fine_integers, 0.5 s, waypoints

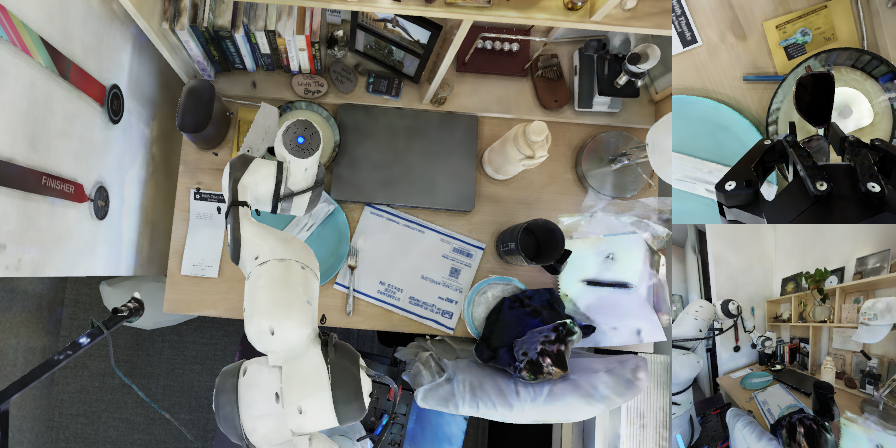R 642 263 79, 12 19 -97, 97 -21 8, 42. Camera 392 91 1285, 9 2 -100, 22 -97 0
64179,26347,7942,-23693,-19200,-3299,4183

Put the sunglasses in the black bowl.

64853,25955,5955,-23892,-18777,-2922,162
